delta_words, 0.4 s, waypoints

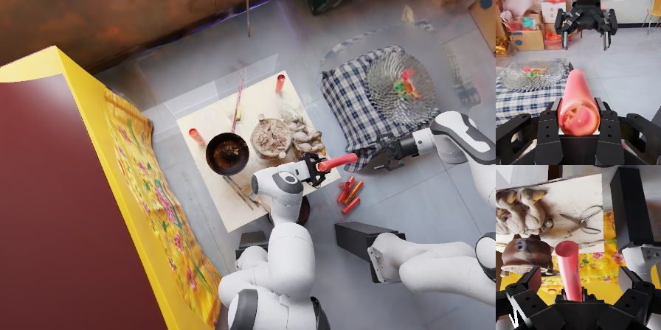R 490 1069 168, -82 53 -23, 26 -1 -97, 85. L 294 1049 128, 86 45 25, 28 -1 -96, 35. Camera 1285, -1 99 12, 100 1 0

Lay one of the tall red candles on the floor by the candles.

R left 2 away 5 ccw 1 tipleft 2 L right 6 up 2 near 8 tipaway 1 cw 1 close 35
